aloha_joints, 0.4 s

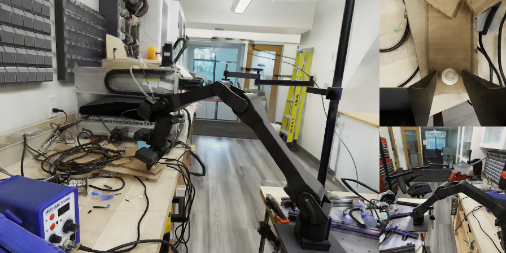R joints -31 133 113 -51 3 -15, 447 -285 53, 25 -22 -94, -31 -94 14, 39. Camera 285 562 381, 4 -98 -21, -100 -6 6
[-0.549, 2.320, 1.975, -0.884, 0.055, -0.261, 0.45]

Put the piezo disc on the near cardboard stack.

[-0.544, 2.314, 2.051, -0.967, 0.058, -0.255, 0.46]
